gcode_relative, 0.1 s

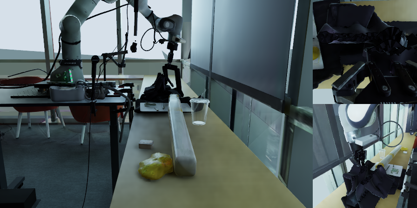R 598 253 237, -17 -1 -98, -1 100 0, 30. Camera 512 -1566 365, 0 98 -22, 100 0 0

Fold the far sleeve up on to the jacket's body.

G91 G1 X0.2 Y-0.2 Z-0.4 A0.0 B0.1 C-0.4 S0.1
